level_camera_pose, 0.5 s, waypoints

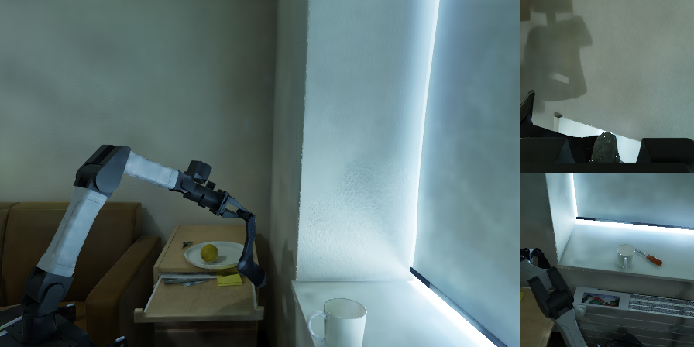R -50 285 1109, 86 43 27, 41 -90 14, 18. Camera 568, 0 14 99, 100 -1 0
R488571527586543527541410514018

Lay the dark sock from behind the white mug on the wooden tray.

R478583539580549535545413521000
